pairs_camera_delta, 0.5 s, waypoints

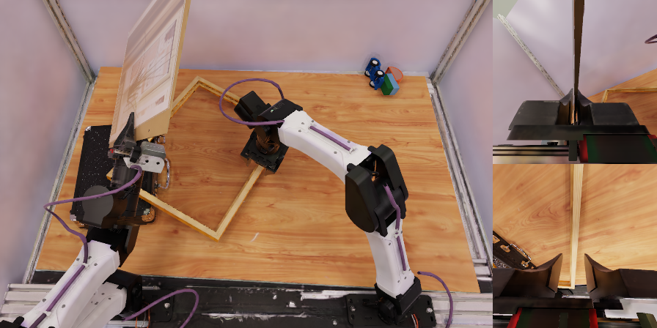R 32 3 999, -3 24 97, 87 48 -9, 48. L -230 -93 780, 17 -98 8, 84 19 52, 6. Camera 950, -2 -52 -86

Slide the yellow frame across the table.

R: position x=+2 y=+1 z=+13 rotation rx=+0.1 ry=+2.5 rz=-0.6 grip=+1 | L: position x=-1 y=+1 z=+2 rotation rx=-0.7 ry=-0.4 rz=-0.2 grip=-6
